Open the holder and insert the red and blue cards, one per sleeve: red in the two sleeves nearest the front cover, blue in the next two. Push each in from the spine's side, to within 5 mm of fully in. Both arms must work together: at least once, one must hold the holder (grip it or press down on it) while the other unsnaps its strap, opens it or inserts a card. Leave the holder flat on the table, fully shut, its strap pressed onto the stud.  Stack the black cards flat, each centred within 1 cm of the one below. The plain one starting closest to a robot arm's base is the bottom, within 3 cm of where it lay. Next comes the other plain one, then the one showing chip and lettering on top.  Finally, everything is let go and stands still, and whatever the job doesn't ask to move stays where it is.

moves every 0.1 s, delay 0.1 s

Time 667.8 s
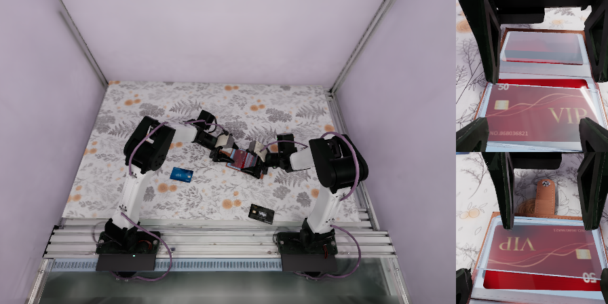C561 R526708355415548522526501597092 L514709357585545474471500404066

R502501502 L496510501500498505500
R502501502 L496510501500498504500
R502501502 L496510501500498504500
R502501502 L496510500500499505500
R502501502 L497510500500499504500
R502501502 L497510500500499504500
R502501501 L497510500500499504500
R502501501 L497510500500499505500
R501501501 L497510500500499504500
R501501501 L496510500500499504500
R501501501 L496510501500498505500
R501501501 L496510500500499505500
R501501501 L497510500500499504500
R501501501 L496510500500499505500
L497510500500499504500
R501501501 L497510500500499504500
L497510500500499505500
R501501501500501499496 L496510500500499505500
R502501501 L496510500500499504500
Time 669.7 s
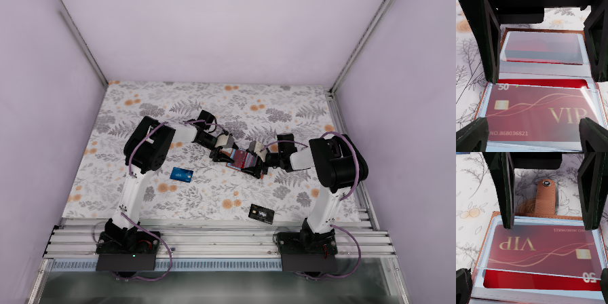C561 R526708355415548522526501597091 L514709357585545474471500404066

R502501501 L496510501500498504500
R501500500501501500500 L497510500500499505500
L497510500500499504500
L497510500500499504500
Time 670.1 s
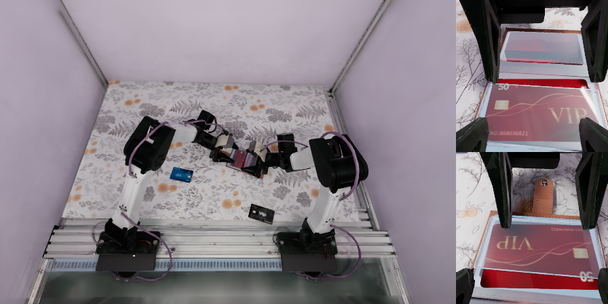C561 R526708355415548523526501597088 L514709357585545474471500404066

L496510501500498504500
L497510500500499505500
L497510500500499504500
L497510500500499504500
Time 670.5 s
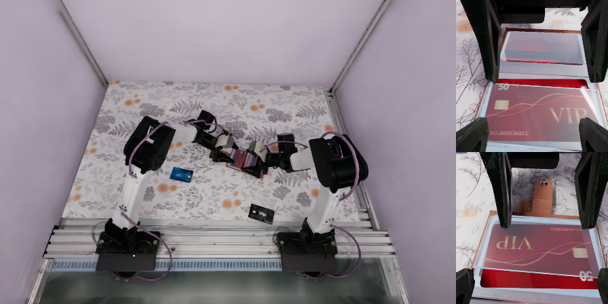C561 R526708355415548523527500596088 L514709357585545474471500404066

L496510501500498504500
R501500500 L496510501500498504500
R501500501 L497510500500499504500
L497510500500499504500
L497510500500499504500
L497510500500499504500
R501500502 L497510500500499504500
R501500502 L497510500500499504500
R501500502 L497510500500499505500
R501500502 L497510500500499504500
R501500502 L496510500500499504500
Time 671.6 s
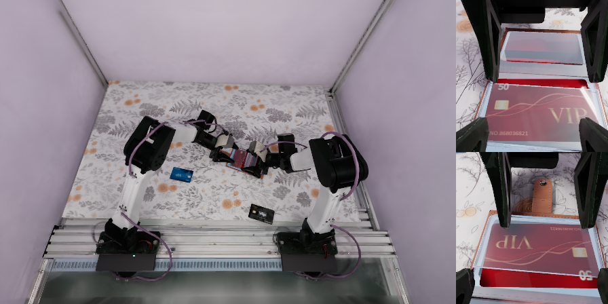C561 R526708356416548524527499596088 L514709357585545474471500404066

L496510501500498504500
R496498498501497500500 L496510500500499505500
R494498498501496501500 L497510500500499504500
R494498498502496501500 L497510500500499504500
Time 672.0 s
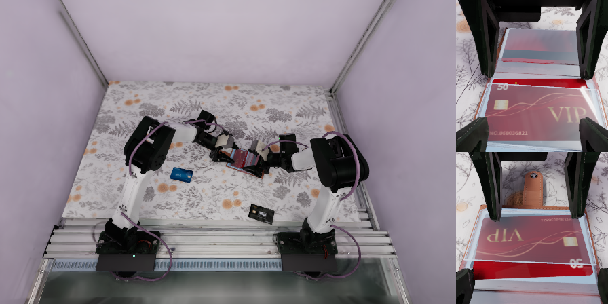C561 R528709356417549526530501595088 L514709357585545474471500404066

R494497498502496501500 L497510500500499504500
R494497498502497501500 L497510500500499504500
R495497498502497501500 L497510500500499504500
R495497498502497501500 L497510500500499505500
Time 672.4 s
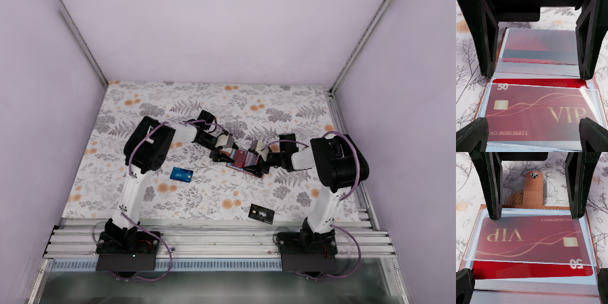C561 R528709357417549525530501596088 L514709357585545474471500404066

R497498499 L497510500500499504500
R497498499 L496510500500498504500
R497498499 L496510501500498504500
R498498499 L496510500500499505500
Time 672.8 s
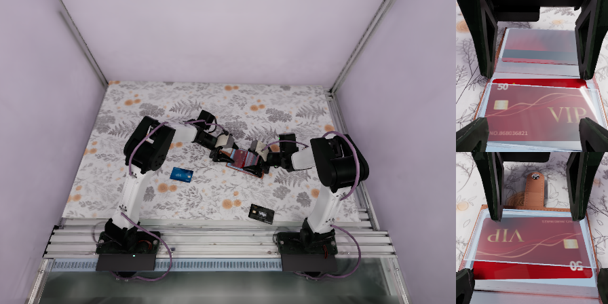C561 R528708357416549525528500596088 L514709357585545474471500404066

R498498499 L497510500500499504500
R498497499 L497510500500499504500
R498497499501501500500 L497510500500499505500
R499496499 L496510500500499505500
R499495498 L496510500500499504500
R499494497 L496510501500498504500
R498494498 L496510500500499505500
R497494498501502500500 L497510500500499505500
R496494498 L497510500500499504500
R495494498501503500500 L497510500500499504500
R496494498501503500500 L496510500500498504500
R497494498502503501500 L496510500500498505500
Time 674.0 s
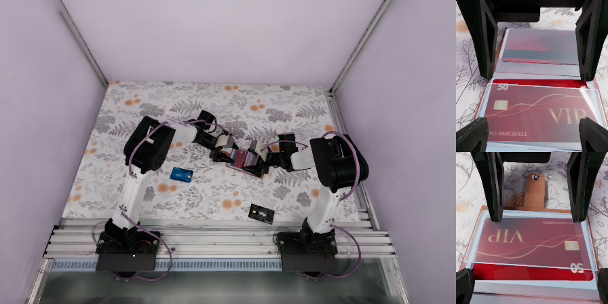C561 R527708357417549525529499596088 L514709357585545474471500404066

R497494498 L496510500500499505500
R498494498 L497510500500499504500
R498494498 L496510500500498505500
R498494498 L496510500500498505500
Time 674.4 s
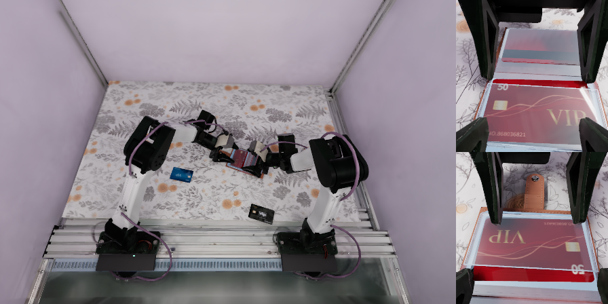C561 R527708356417549527530498595088 L514709357585545474471500404066

R499495499 L496510500500498505500
R499496499 L496510501500498504500
R499496499 L496510501500498504500
R499496499 L496510501500499504500
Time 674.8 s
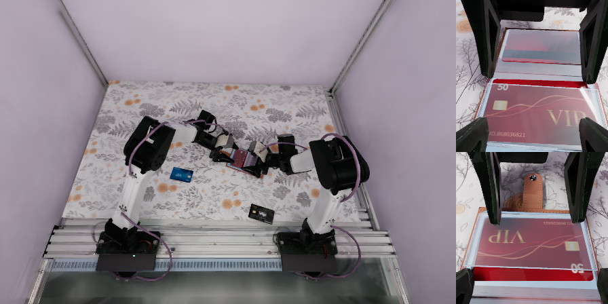C561 R527708356418550529532497595088 L514709357585545474471500404066

R499496499 L497510500500499504500
R499496499 L497510500500499505500
R499497499 L497510500500499505500
R499498499 L497510500500499505500
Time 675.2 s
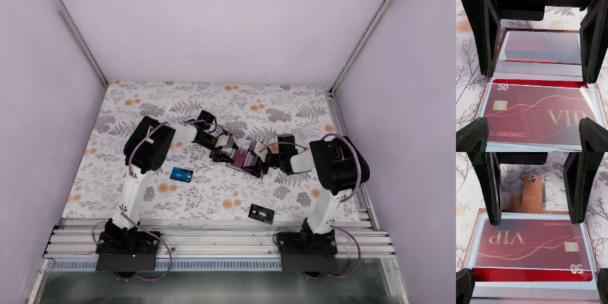C561 R527708356418550529532497595088 L514709357585545474471500404066

R499498499 L496510501500498504500
L496510501500498505500
L496510501500498505500
L497510500500499505500
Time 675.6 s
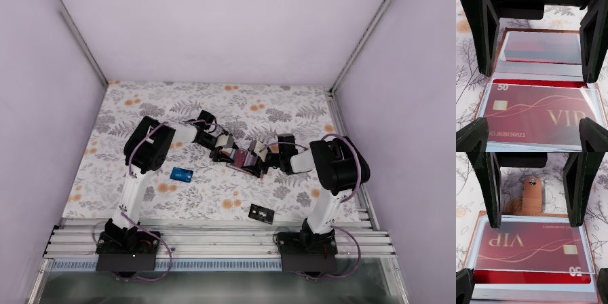C561 R527707357418549530532496595088 L514709357585545474471500404066

R500502498 L497510500500499505500
R501503498 L496510500500498505500
R501504498 L496510501500498505500
R501504498 L496510501500498505500
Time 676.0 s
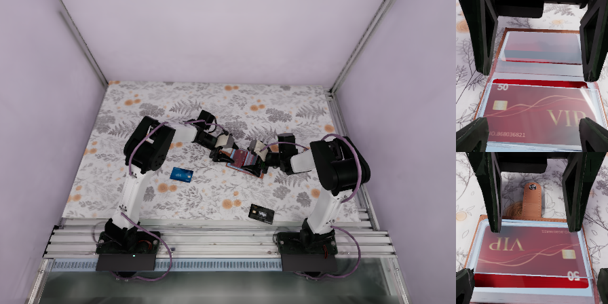C561 R526706357417548529531496595088 L514709357585545474471500404066

R501504497 L496510501500498505500
R501504497 L496510501500498504500
R501504497 L496510501500498505500
R501504497 L496510500500499505500
R501504497 L497510500500499504500
R500503497 L497510500500499504500
R500503498 L496510500500498505500
R499503498 L497510500500498505500
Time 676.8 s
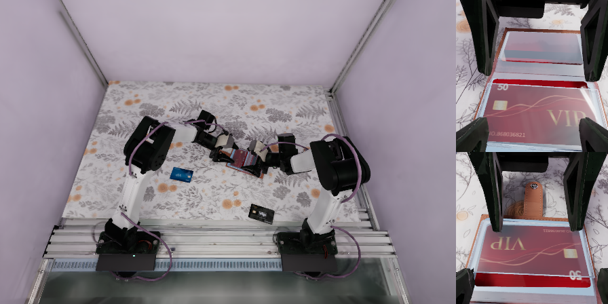C561 R526706356417548529531496595088 L514709357585545474471500404066

R499503499 L496510500500498505500
R499502499 L496510501500498504500
R499502499 L496510501500498504500
R499502499 L496510501500499504500
R499502499 L497510500500499504500
R499502499 L497510500500499504500
R499502499 L497510500500499505500
R499502499 L497510500500499505500
R500502500 L497510500500498505500
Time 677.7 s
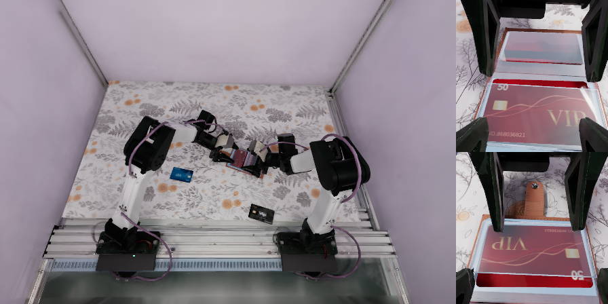C561 R526707356417548529531497595088 L514709357585545474471500404066

L496510501500498505500
R501502500 L496510501500498505500
R501502500 L496510501500498504500
R501502500 L496510501500499504500
L496510501500498505500
R500502500 L497510500500499504500
R501503500 L497510500500499505500
R500503500 L497510500500498505500
R500502501 L496510500500498505500
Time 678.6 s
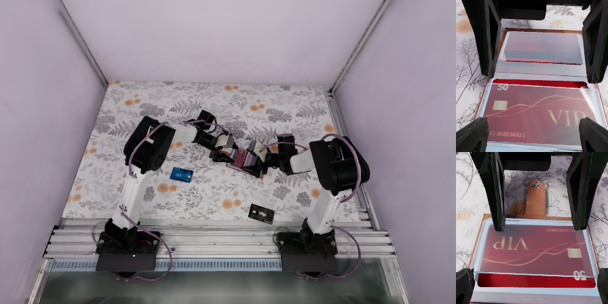C561 R526707356417548528531498595088 L514709357585545474471500404066

L496510501500498504500
R500500502 L496510501500498504500
L496510501500499504500
R499501502 L497510500500499504500
L497510500500499505500
L497510500500499505500
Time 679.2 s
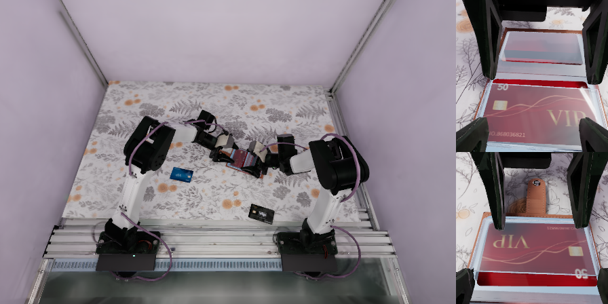C561 R526707356417548528531498595088 L514709357585545474471500404066

L497510500500498505500
L496510501500498505500
L496510501500498504500
L496510501500498504500
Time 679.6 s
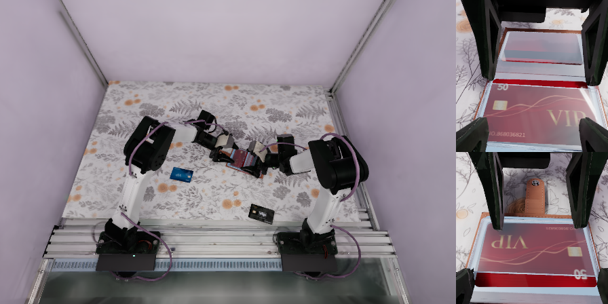C561 R526708356417548529532498595088 L514709357585545474471500404066

L496510501500499504500
L497510500500499504500
L497510500500499505500
L497510500500499505500
L497510500500499505500
L496510501500498504500
L496510501500498504500
L496510501500498505500
R500500500499500500500 L497510500500499505500
R500501500 L497510500500499504500
L496510501500498504500
R500501500498500500500 L496510501500498505500
L497510500500499505500
L497510500500499504500
R500502500497500500500 L496510501500498504500
R500502500497500501500 L496510501500498505500
R500502499497500501500 L497510500500499505500
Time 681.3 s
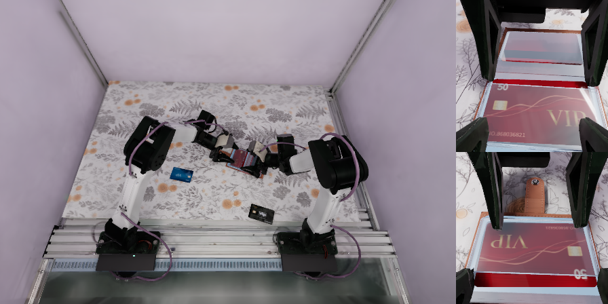C561 R526708356417548528531498595088 L514709357585545474471500404066

R501502499 L497510500500499504500
R501502499 L497510500500498505500
R501502499 L496510501500498505500
R501502499 L497510500500499505500
R502502498 L496510501500498504500
R502502498 L496510501500498504500
R502502498 L496510501500498505500
R501502498 L497510500500499504500
R501502498 L497510500500499504500
R501502498 L496510501500499505500
R501502498 L497510500500498505500
R501502498 L497510500500499505500
R501502498 L497510500500499504500
R501502498 L496510501500498504500
R501502498 L496510501500498505500
R501502498 L497510500500498505500
R501502498498501500500 L497510500500499504500
R501502498 L496510501500499504500
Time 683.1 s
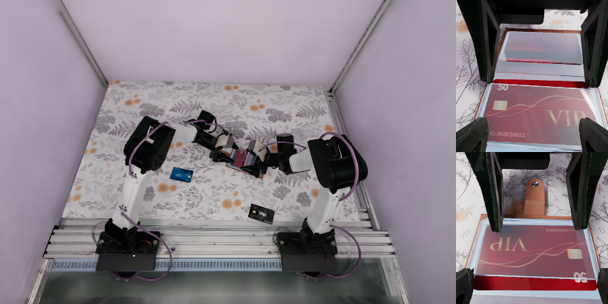C561 R525708357417548528531499595088 L514709357585545474471500404066

R501502498498502500500 L496510501500498504500
R501502498 L497510500500498505500
R501502498 L497510500500499505500
R502502498 L497510500500499504500
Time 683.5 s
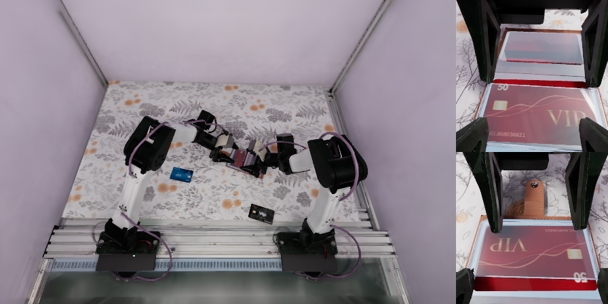C561 R525708357417548528532500595088 L514709357585545474471500404066

R502502498 L496510501500498504500
R502502499 L496510501500498505500
L496510501500499504500
L497510500500499504500
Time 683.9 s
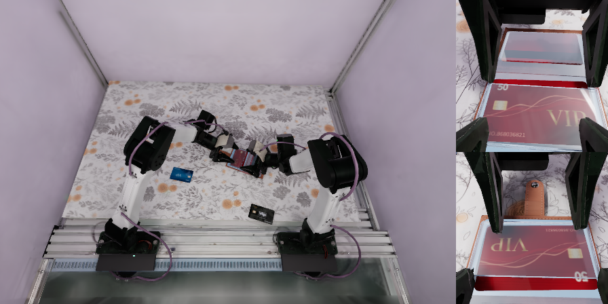C561 R526708356417547528532500595088 L514709357585545474471500404066

L497510500500499504500
L497510500500499504500
L497510500500499505500
L497510500500499505500
L497510500500499504500
L496510501500498504500
L496510501500498505500
L497510500500499504500
L497510500500499504500
L496510501500498504500
L496510501500498504500
R500502499499501500500 L497510500500499505500
R500502499 L497510500500499504500
R500502499499501500495 L497510500500499504500
R501502499498501500495 L496510501500498505500
R501501499498501500495 L497510500500499505500
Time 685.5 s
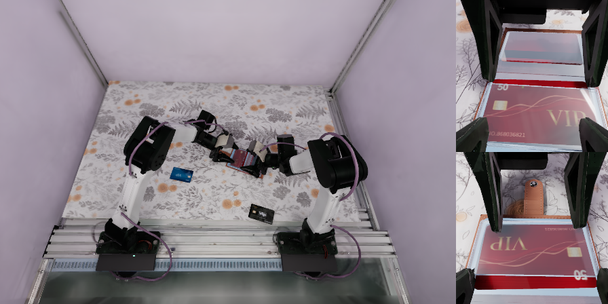C561 R526708356417547529533500594086 L514709357585545474471500404066

R500501500498500500495 L497510500500499504500
R500501500498500500495 L496510500500498504500
L496510501500498504500
L497510500500499504500
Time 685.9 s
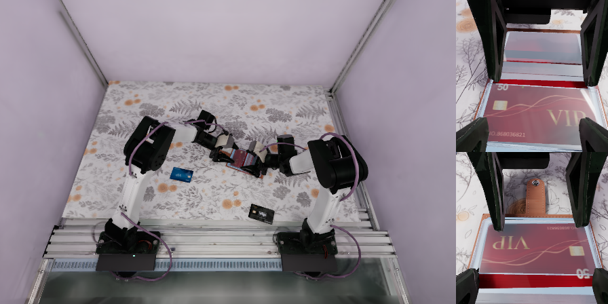C561 R526708356417547529533500594080 L514709357585545474471500404066

L497510500500499504500
L497510500500499504500
L497510500500499504500
L497510500500499505500
L497510500500499505500
L497510501500499504500
L496510501500498504500
L496510501500498504500
L497510500500499504500
L497510500500499504500
L497510500500499504500
L497510500500499504500
L497510500500499504500
L497510500500499505500
L497510501500498504500
L496510501500498504500
R500500501501501499500 L496510501500498504500
L497510501500499504500
R500500501502501499500 L497510500500499504500
L497510500500499504500
R500500502503501499500 L497510500500499504500
R500499502503500499500 L497510500500499504500
